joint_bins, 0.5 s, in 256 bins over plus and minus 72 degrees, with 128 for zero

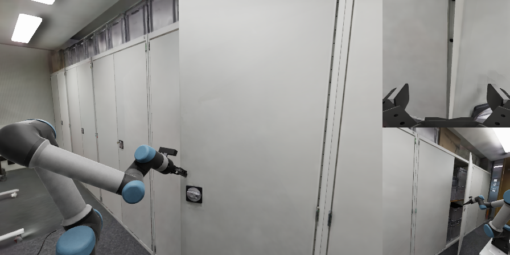R joints -208 -110 139 -166 -57 -27, 495 43 344, 80 19 -56, 24 -97 0, 85. Camera -153 -727 728, 69 71 -14, 72 -69 0

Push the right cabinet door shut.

147 160 103 108 108 144 255
